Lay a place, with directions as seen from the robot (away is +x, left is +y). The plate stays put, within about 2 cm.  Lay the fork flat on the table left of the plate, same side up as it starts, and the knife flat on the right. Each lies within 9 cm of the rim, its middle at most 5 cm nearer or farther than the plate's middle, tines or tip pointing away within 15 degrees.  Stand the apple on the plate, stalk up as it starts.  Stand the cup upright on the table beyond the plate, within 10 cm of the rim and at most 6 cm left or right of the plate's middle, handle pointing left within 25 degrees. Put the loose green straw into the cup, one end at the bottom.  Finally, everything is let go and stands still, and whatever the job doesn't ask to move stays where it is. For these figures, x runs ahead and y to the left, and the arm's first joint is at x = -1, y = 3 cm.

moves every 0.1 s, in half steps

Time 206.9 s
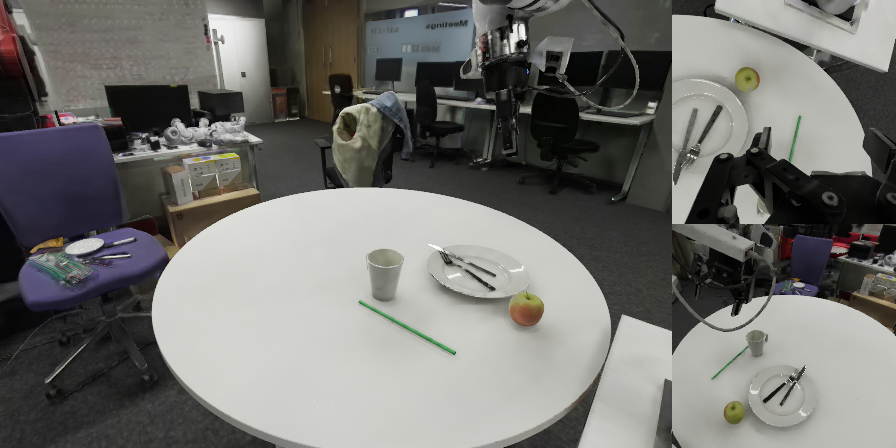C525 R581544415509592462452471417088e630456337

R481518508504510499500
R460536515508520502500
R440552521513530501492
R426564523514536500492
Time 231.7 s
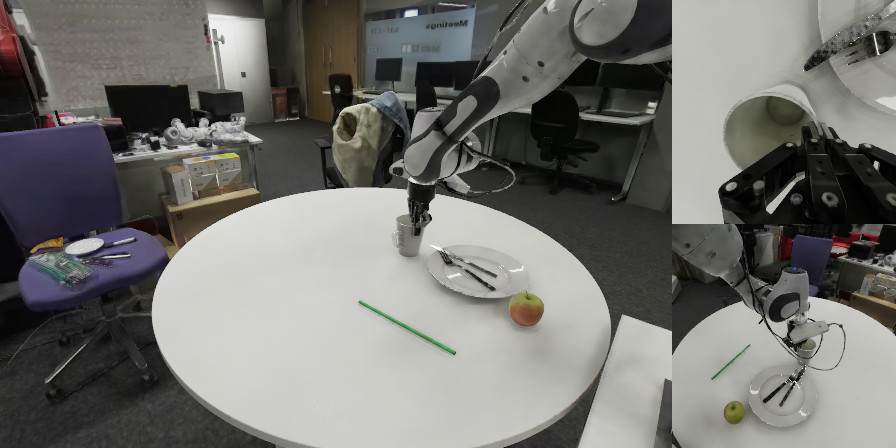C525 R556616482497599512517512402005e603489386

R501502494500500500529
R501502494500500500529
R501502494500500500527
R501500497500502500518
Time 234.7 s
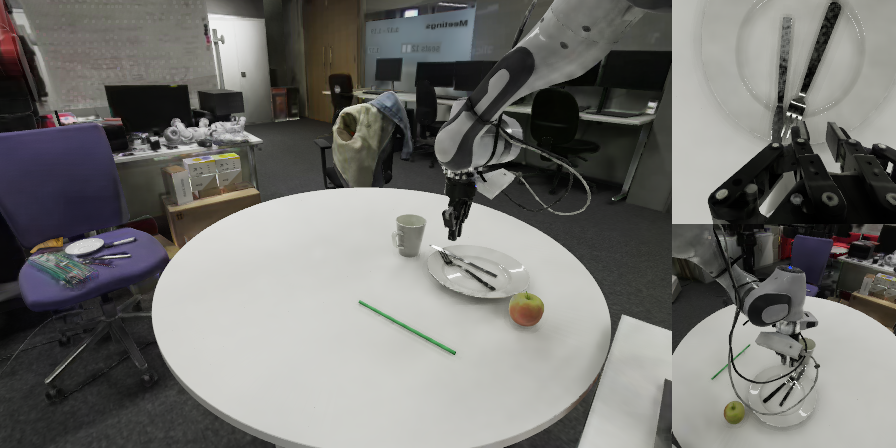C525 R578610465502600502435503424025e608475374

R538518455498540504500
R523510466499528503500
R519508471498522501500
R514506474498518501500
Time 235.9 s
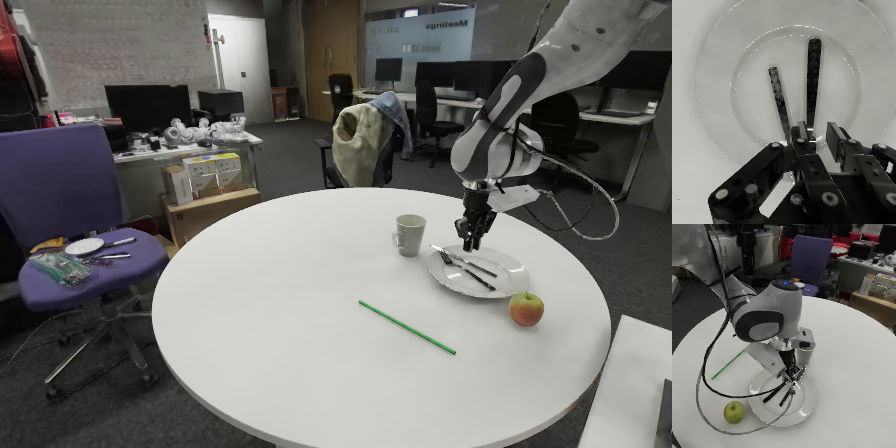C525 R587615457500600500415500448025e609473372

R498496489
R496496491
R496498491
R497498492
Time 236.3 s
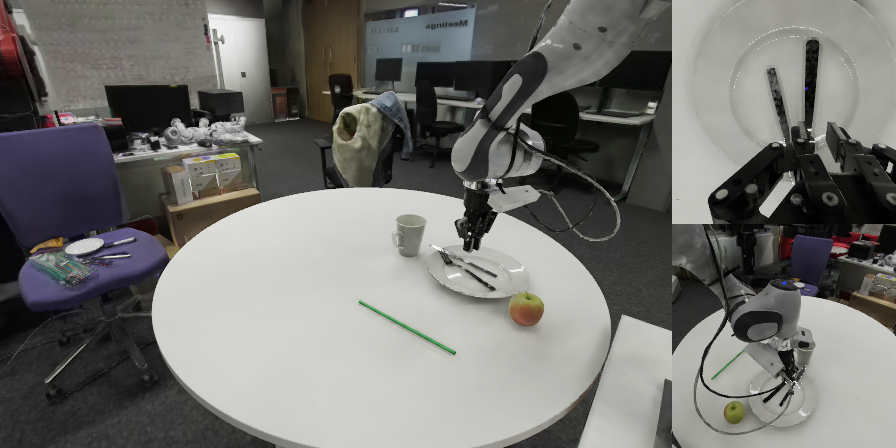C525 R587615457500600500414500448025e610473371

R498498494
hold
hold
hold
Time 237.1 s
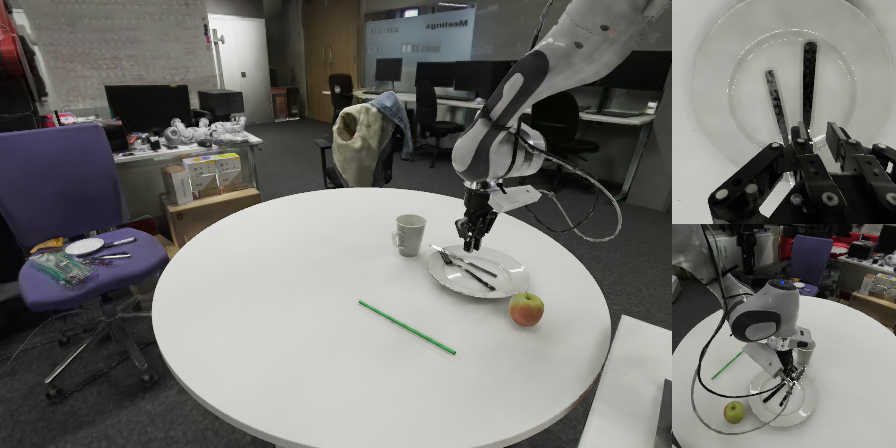C525 R587614456500600500414500449025e610472371

hold
hold
hold
hold
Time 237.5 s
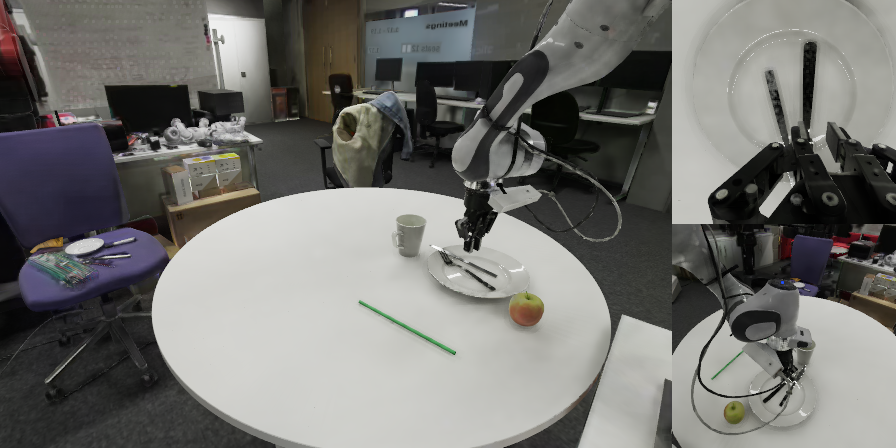C525 R587614456500600500414500449025e610472371

R499528503
R498550504
R498552504
R496562505
R493562504
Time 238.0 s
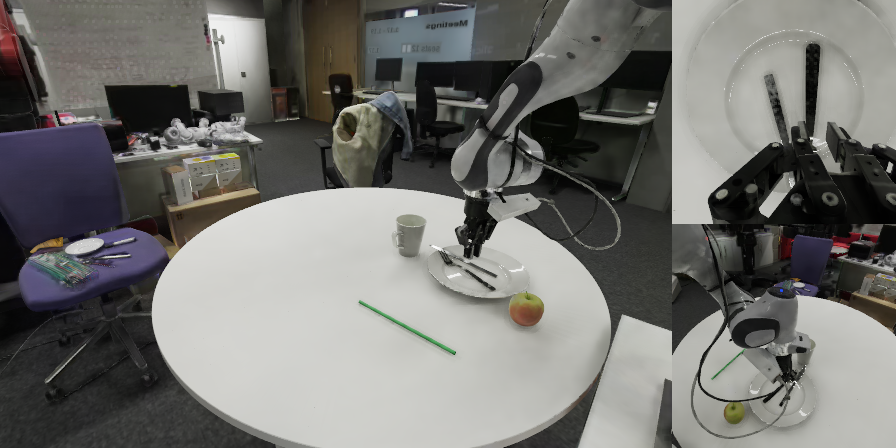C525 R588620455500600500414500450025e608474373

R491558508
R491552508
R492540513
R493534514
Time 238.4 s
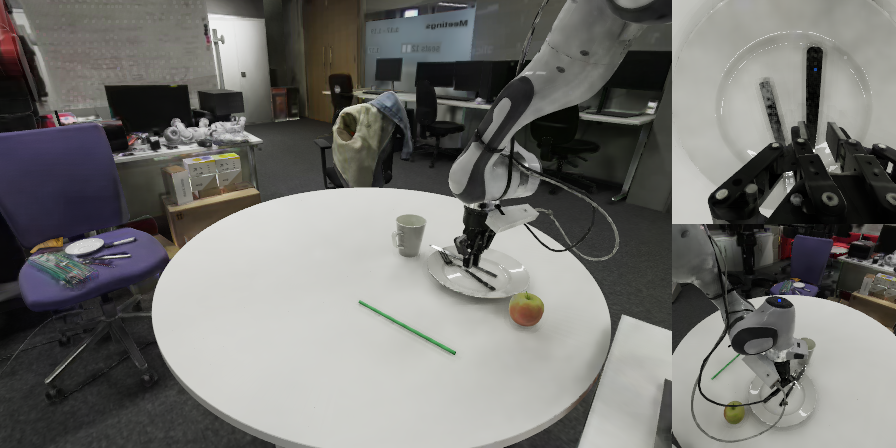C525 R588625454501600500413501450025e606477376

R491530516
R491530516
R491530516
R491530516
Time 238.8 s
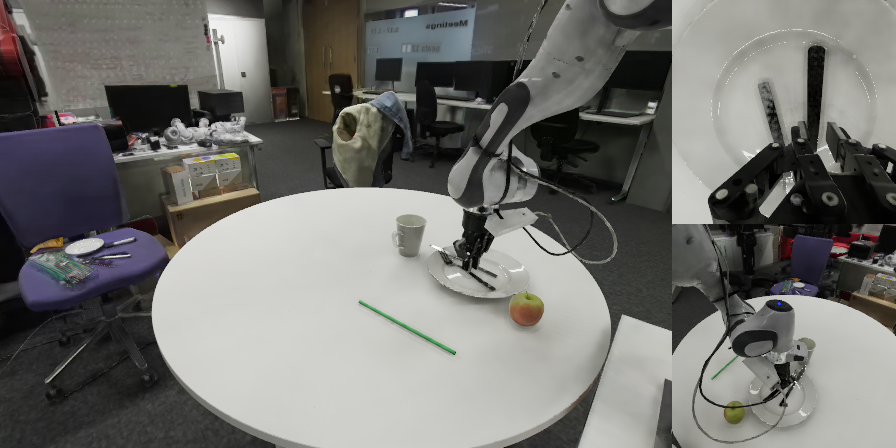C525 R588628454501600501413501450025e605479377

R493530514
R493526514
R493522514
R493516514
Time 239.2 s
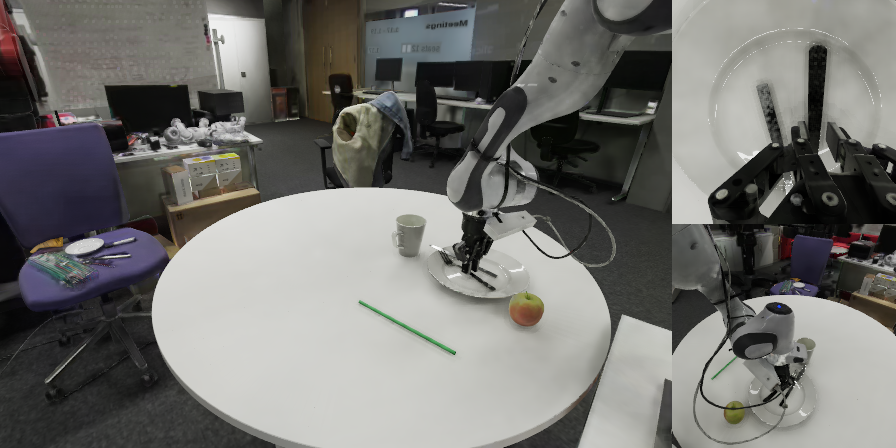C525 R588630454501600501413501450025e605480378

R493514514
R493512514
R495512513
R497510509
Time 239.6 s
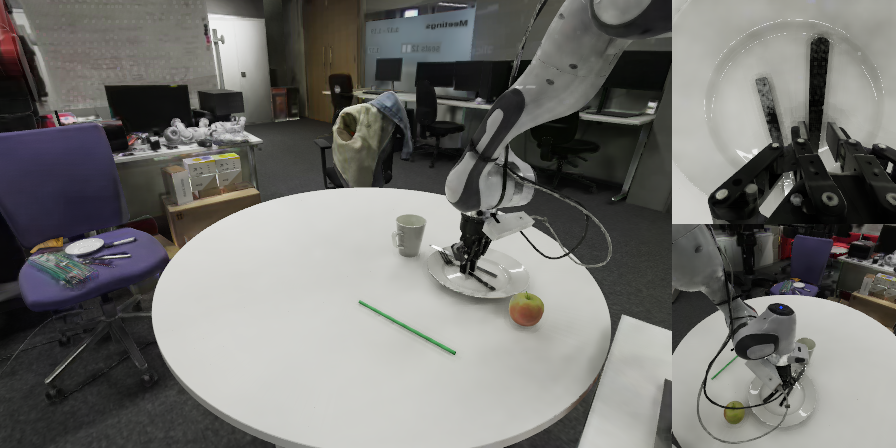C525 R587631456500600501414500449025e605481379

R499506506
hold
hold
R499496496
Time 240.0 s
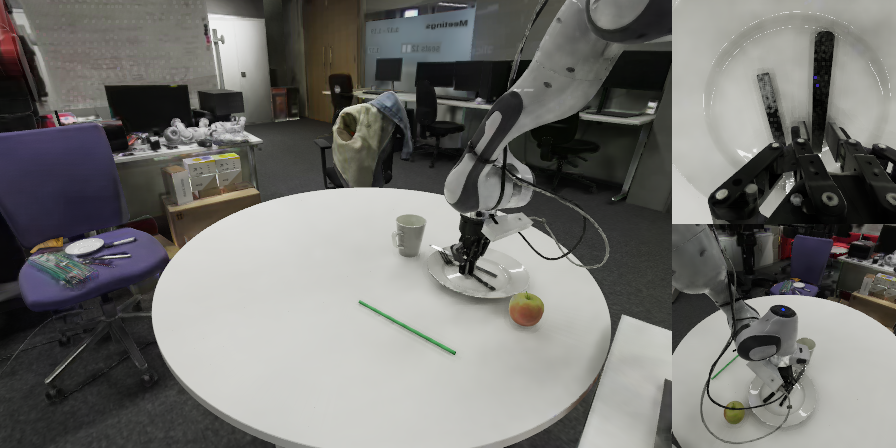C525 R587632457500600500414500448025e605482381

R499496496
R501496494
R501496494
R501496494
R501496494
R501496494
R501496494
R501496494499502498476
R501496494499502498476
R501496494499502498478
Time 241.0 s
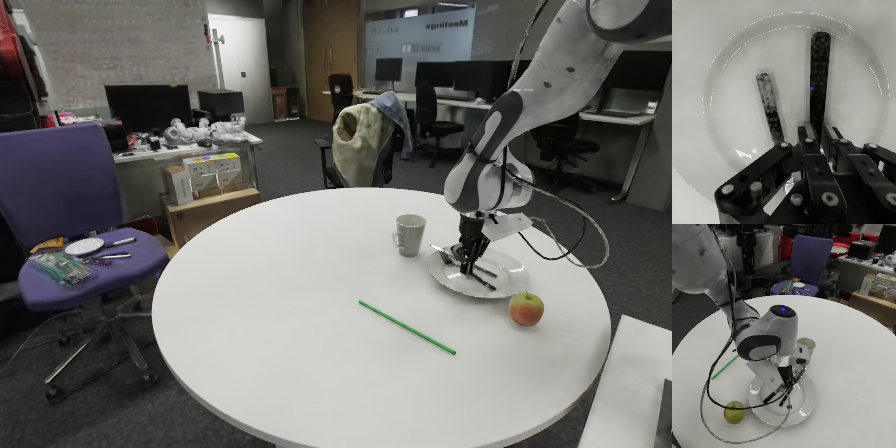C525 R587632457500600500414500448012e605482381

R501496497499502498488
R501496497499502498489
R501498497500502500489
hold
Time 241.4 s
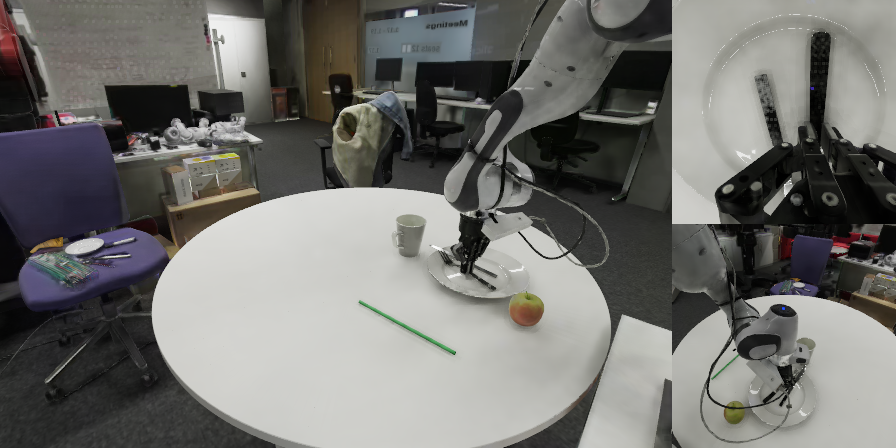C525 R586632456500600499414499448012e605482380

hold
hold
hold
hold
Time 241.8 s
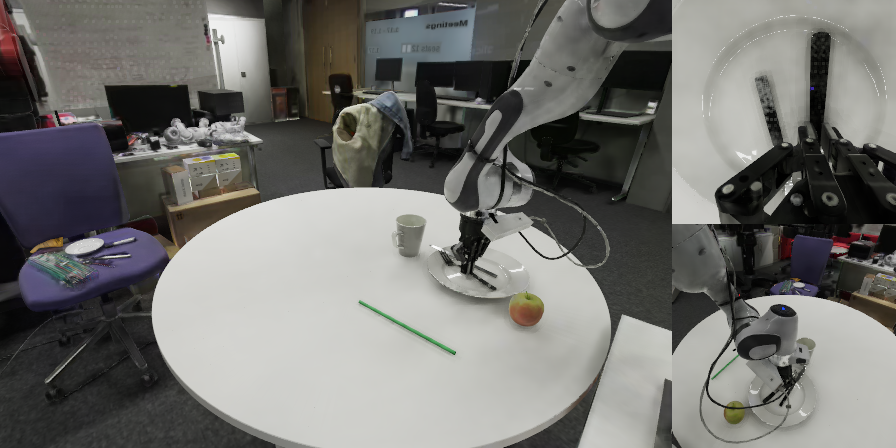C525 R587632456500600499414500449012e605481380

hold
R501486502
R501474502
R501454502
R499438498
R501436497
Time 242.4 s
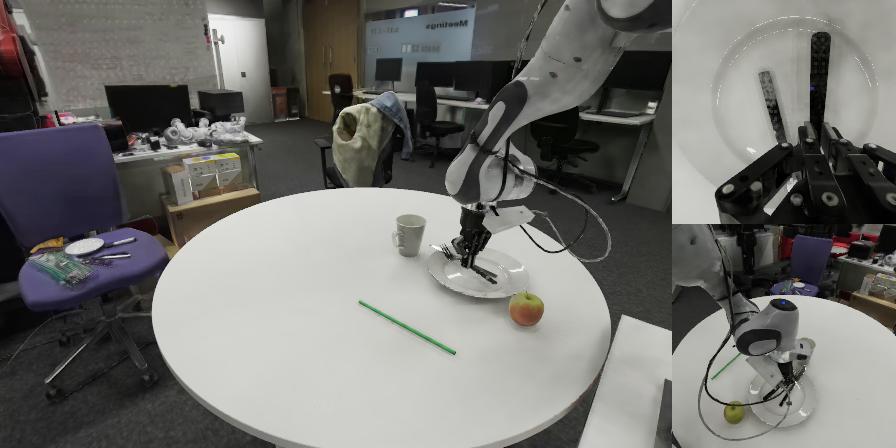C525 R587627457499600500414500449012e606479378

R501438494
R504458495
R506478494
R507494496
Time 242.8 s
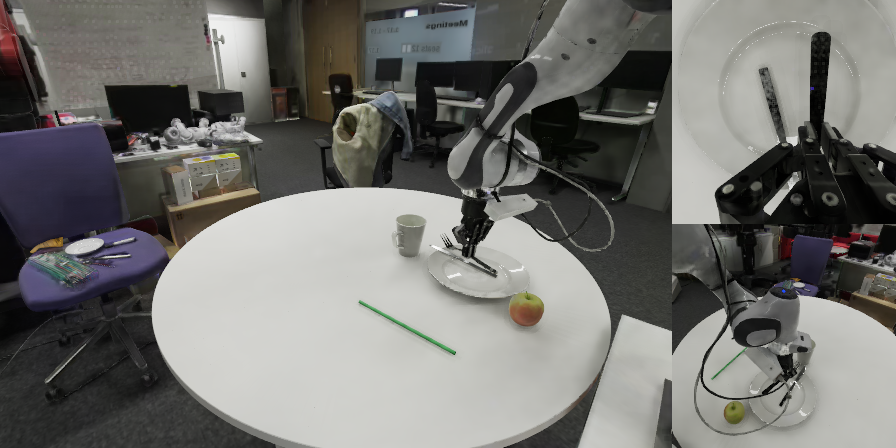C525 R586619456498600500413498450012e608475374

R506502498
R507504500
R507502503
R505502504
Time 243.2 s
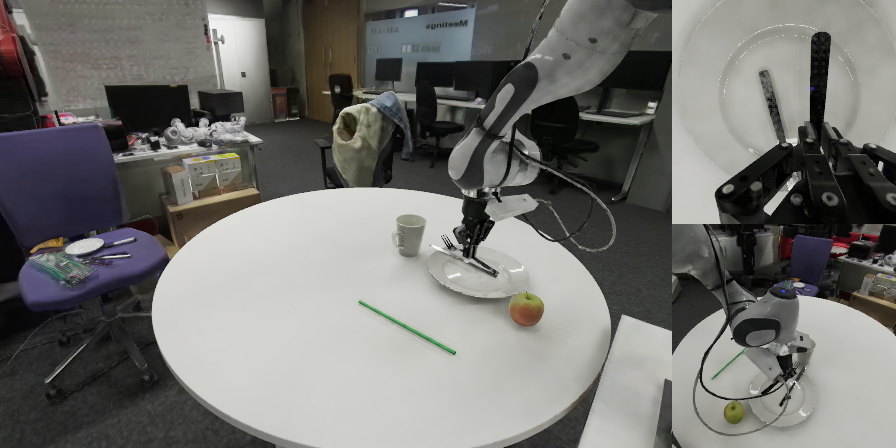C525 R586619456499600500414499450012e608475373

R505502504
R502502503
R501502504
hold
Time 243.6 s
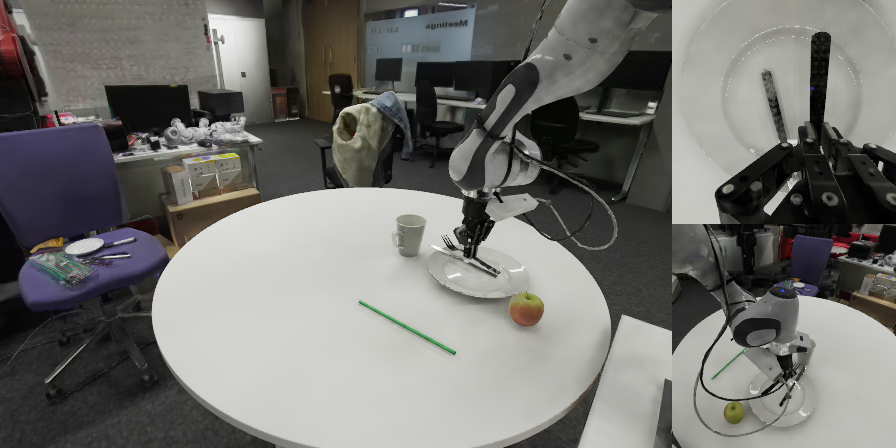C525 R587619456500600500414500449012e608475373

R499502503
R499502503
R499502503
R499502503
R499502503
R499502503
R484492484500496500490
R468482464500492500490
R454474442500486500490
R442466421500484500490
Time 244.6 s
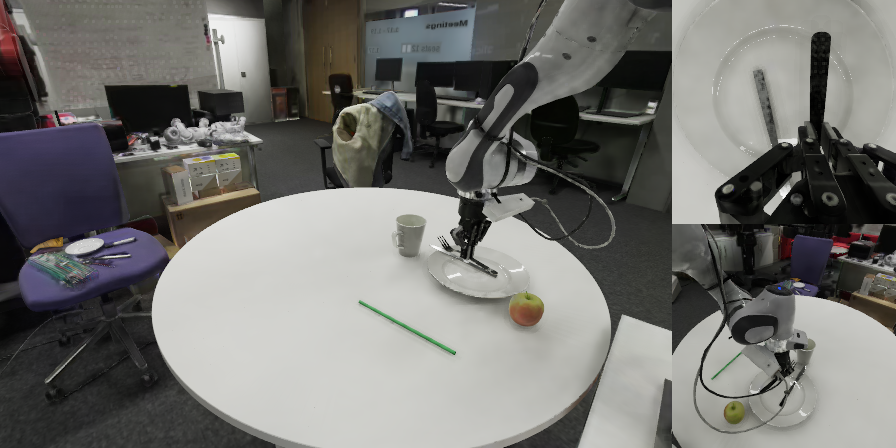C525 R583619453501600500416500446012e607474372

R440464408500484500490
R441466402501484502490
R445478400499484503490
R447490400499486503490
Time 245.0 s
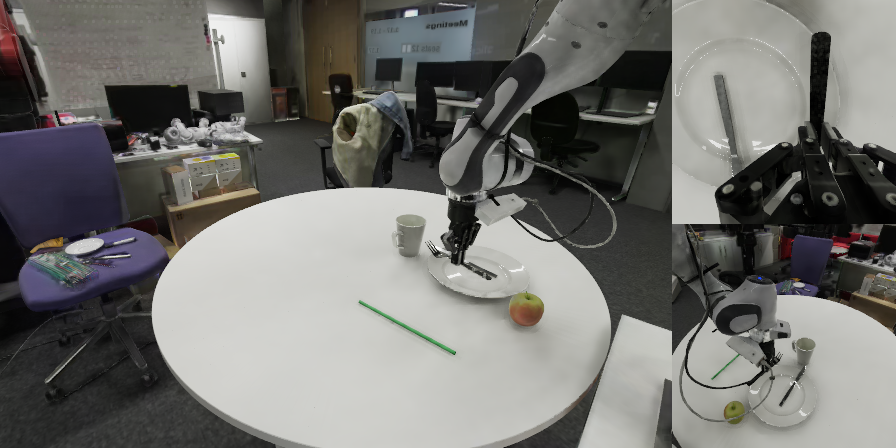C525 R573616442501600498421500439012e605470366

R450510408502486503490
R452526414504486502490
R459544429505484504490
R466552443505486504490
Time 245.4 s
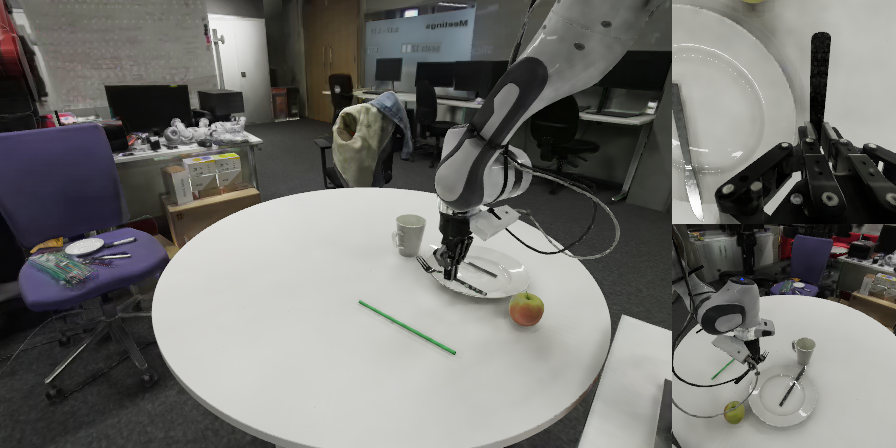C525 R566620430502600498426499433012e603470363

R479550461505488504490
R487552477505490504490
R492548488505492504490
R493544493505492504490
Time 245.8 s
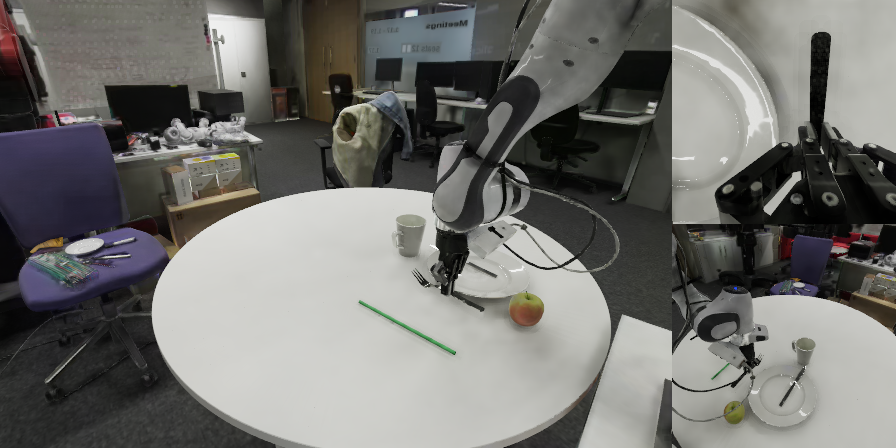C525 R564627426502600498428500431012e600472365

R495538496505492504490
R493532497503492505490
R493524500503492505490
R492520503503494505490
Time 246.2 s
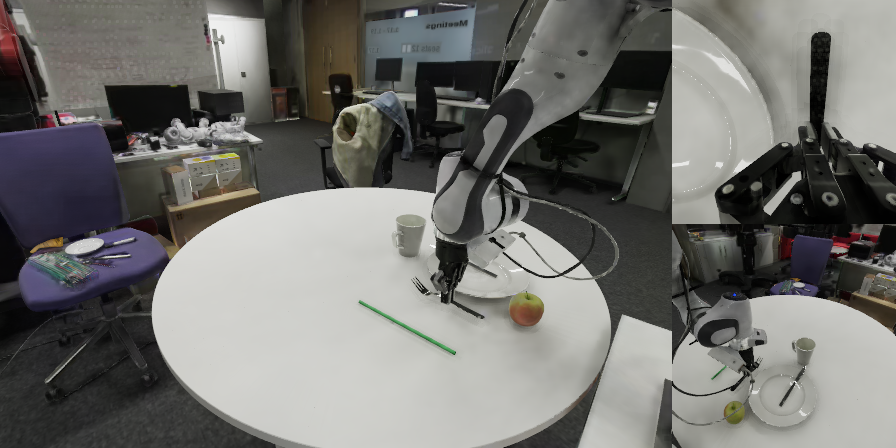C525 R565631425502600498429500430012e598474367

R492520506503494505490
R493522507503496505490
R493522507503496505490
R493518507503496505490
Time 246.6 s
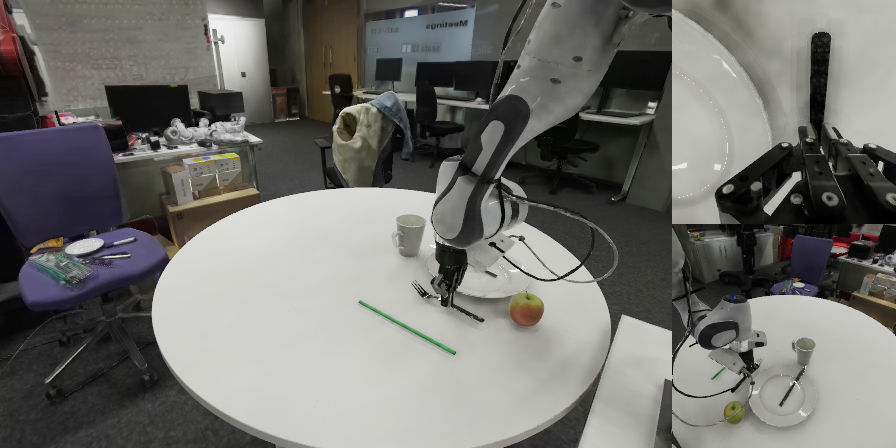C525 R565633425503600498429501429012e597476368

R491512508504496507490
R491508508504496507490
R491504508504496507490
R493504507503496505490
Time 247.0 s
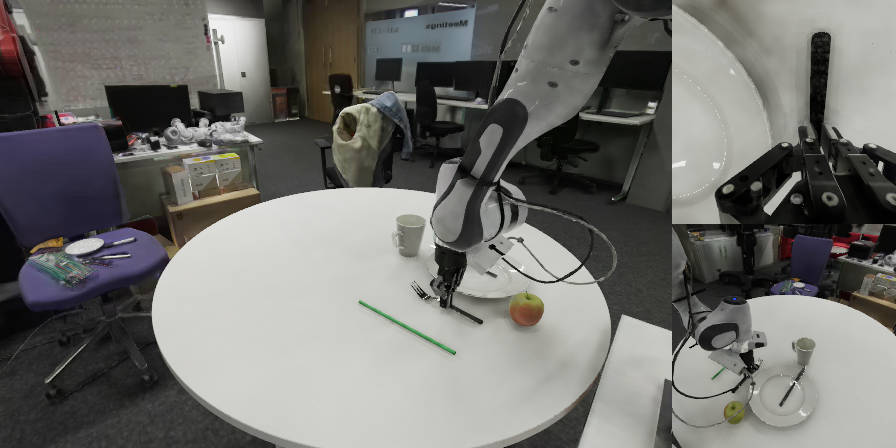C525 R564634425502600499430501429012e597476369

R495504503
R497504502
hold
hold
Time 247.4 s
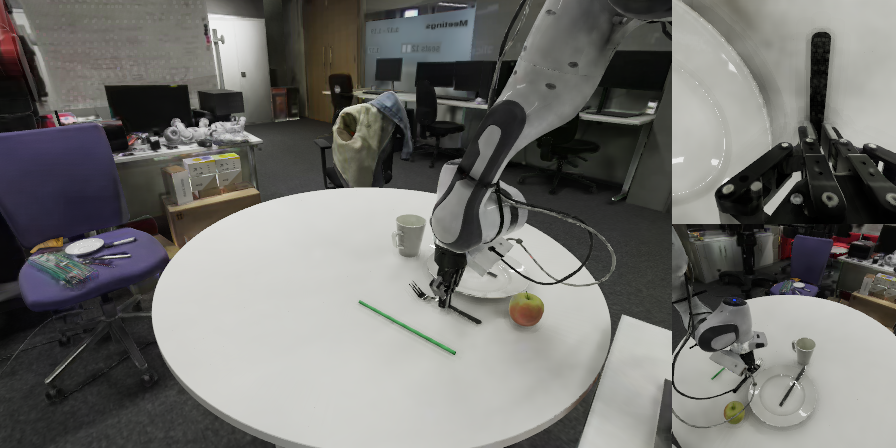C525 R564635426501600500431500428012e597477370

hold
hold
hold
R499498498500500500514
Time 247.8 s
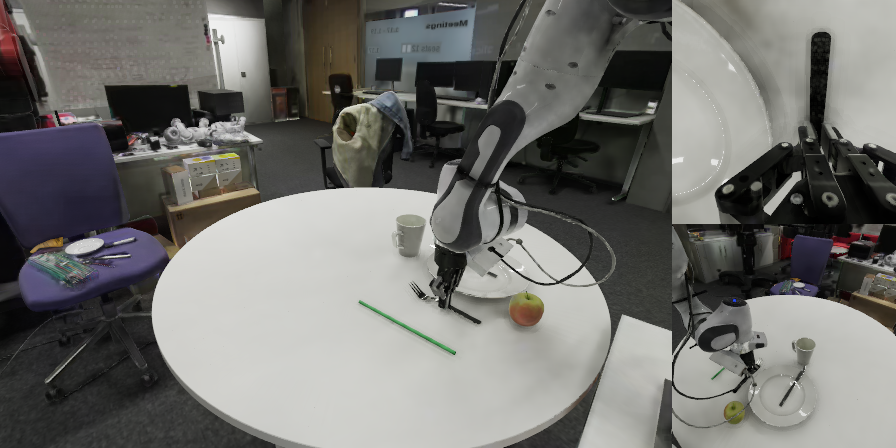C525 R564635426500600500431500428012e597477370

R499498498500500500510
R500498500500500500510
hold
hold
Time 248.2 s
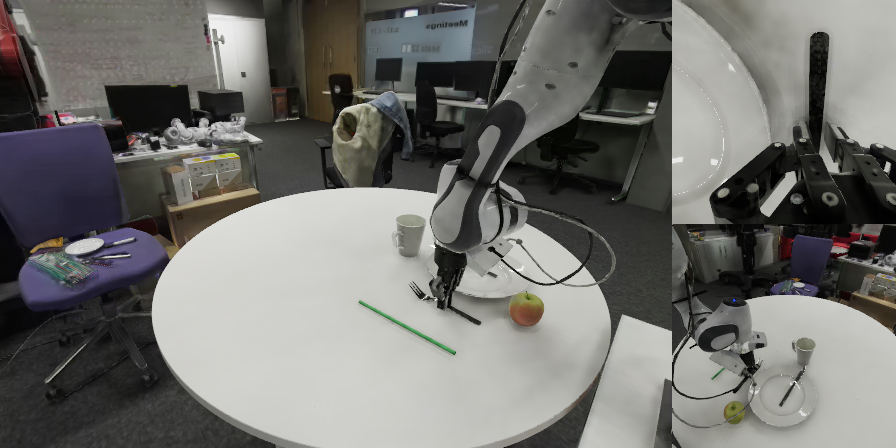C525 R564635426500600500431500428022e597477369

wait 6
R495468496497500499500
R488436493495500496500
R468420485489500491500
R450414476484500484500
R434422470483500478500
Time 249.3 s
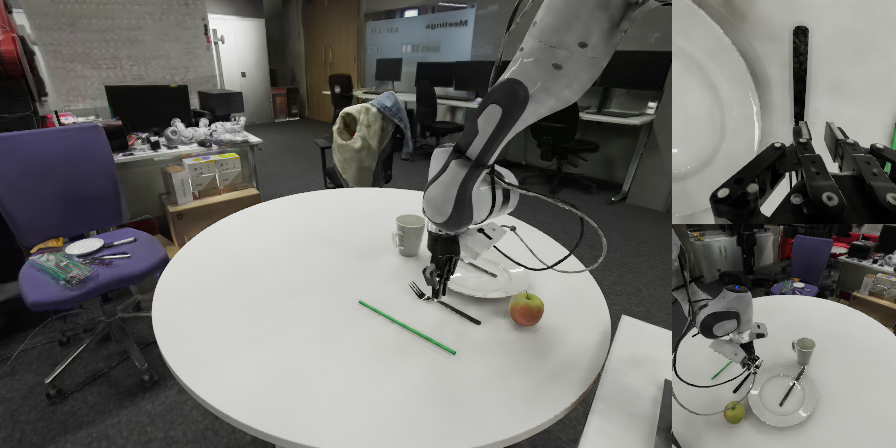C525 R558625424502600495431497427022e598473365

R429434466483500475500
R431446469484500472506
R434452474484500472506
R461470488492502477500
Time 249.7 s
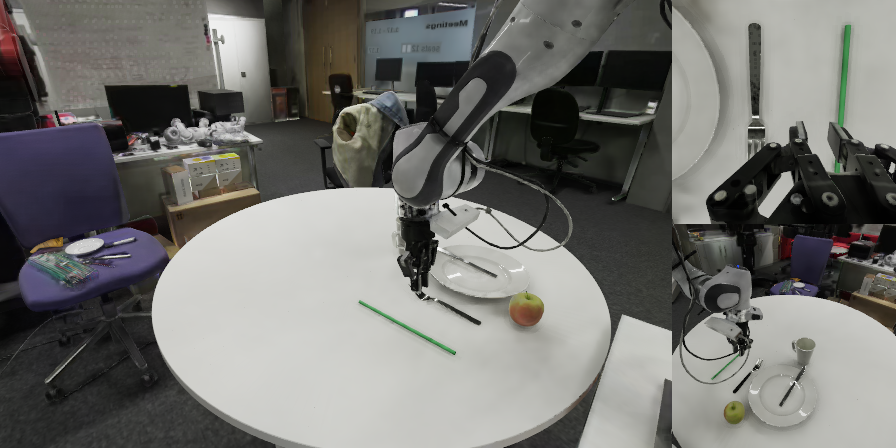C525 R545616418509598485432496427028e596472361

R464476493493502478500
R469484494493502478500
R469486494492500477500
R477492498495500479500
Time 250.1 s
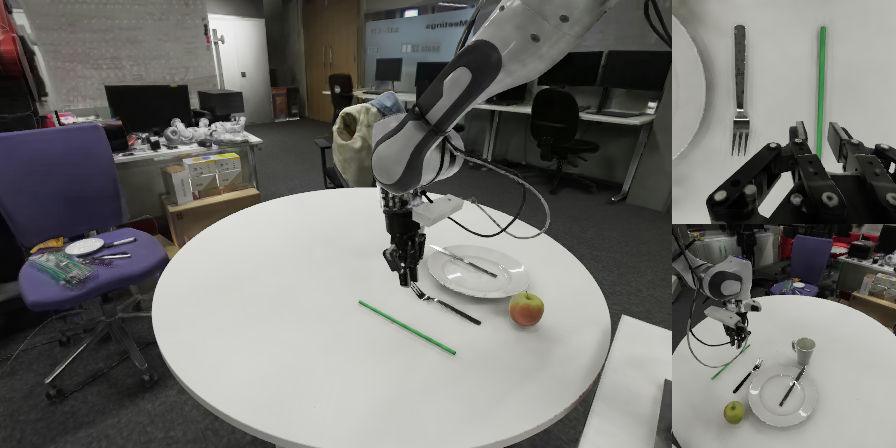C525 R539612416514597480432495427028e593473361

R477494498497502481500
R482496498499502481500
R484496498499502481500
R487496499500502483500
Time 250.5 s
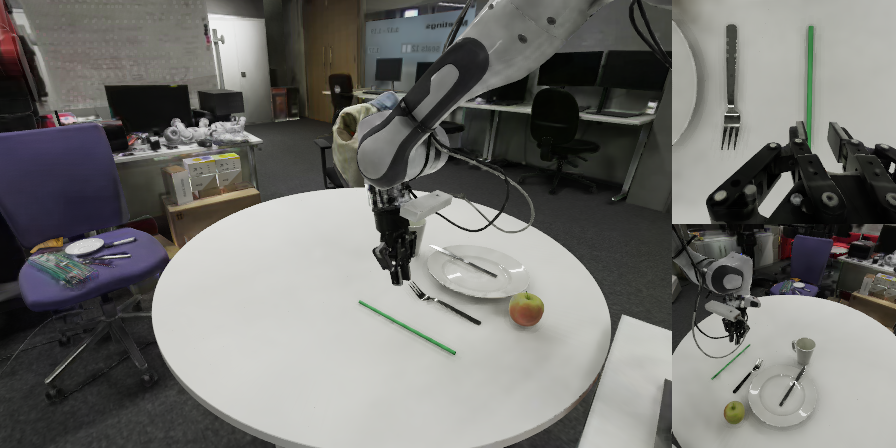C525 R535610415517596478432495427028e591475361

R490496499500500483500
R491496501500500483500
R493496500500502483500
R491496501500502483500
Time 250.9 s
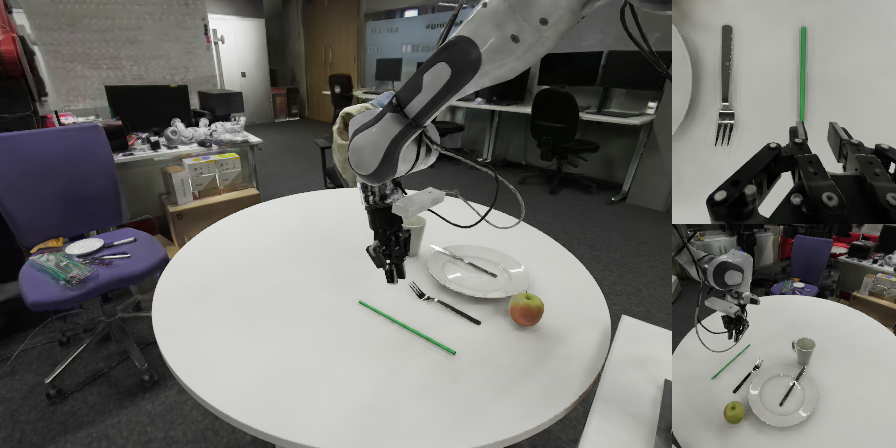C525 R533608415519595476432495426028e590476361

R497500502502502484500
R502504503503502486500
R507506503503502486500
R509506503503502486500
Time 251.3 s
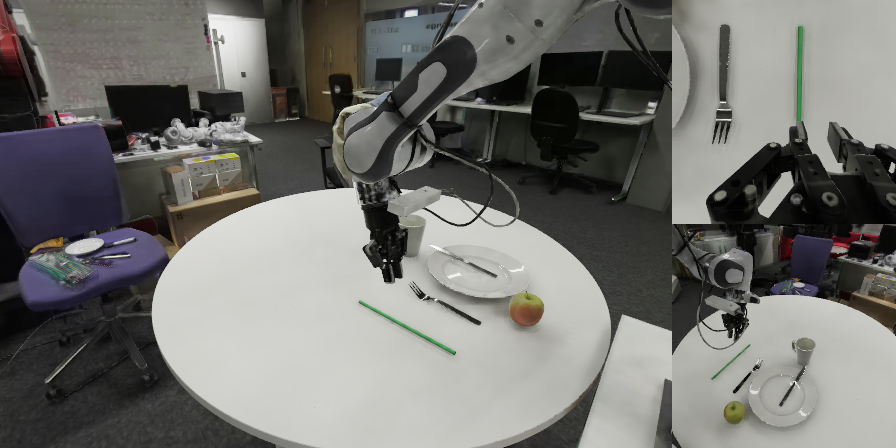C525 R531608414520595475432495426028e589477362

R509504503503502486500
R509504503504502488500
R505504504505502489500
R504504502503500493500
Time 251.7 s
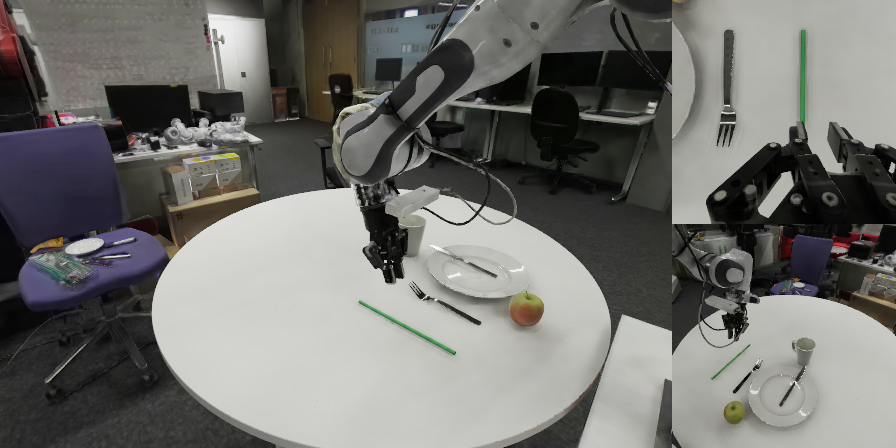C525 R532608415523594476432498427028e588478362

R504502502
R502500503
R503498505
R502498503
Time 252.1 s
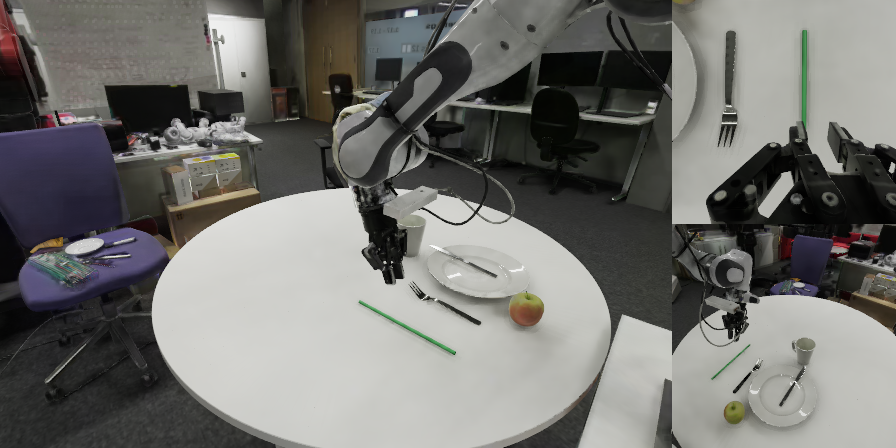C525 R532609415525594476432500427028e587478362

hold
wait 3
R499522498
R497542499
R496564501
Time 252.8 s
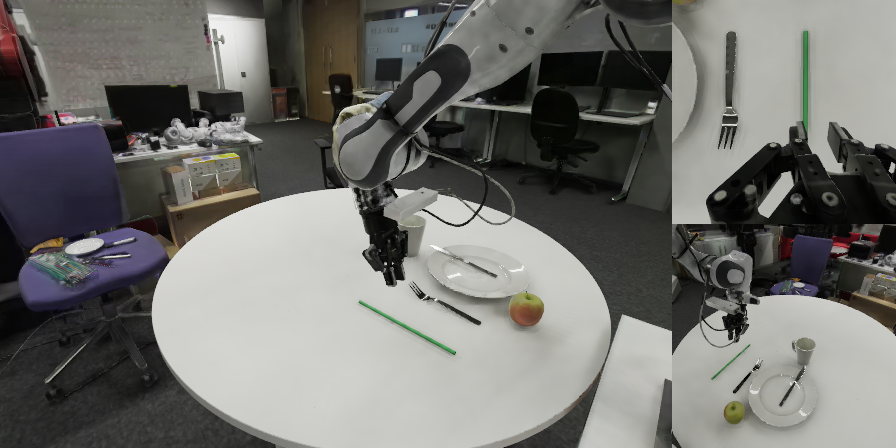C525 R533610414526593476432500427028e586479363

R492578503
R487586506
R484584508
R484564508
